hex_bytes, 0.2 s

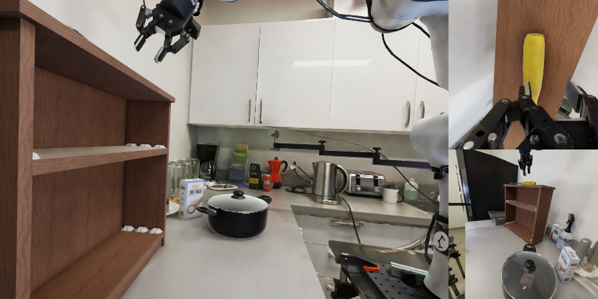R -200 -208 543, -45 88 -16, 88 47 9, 49. Camera 354, 0 4 100, 100 -5 0

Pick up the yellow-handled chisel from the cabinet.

8107C2822800800800702
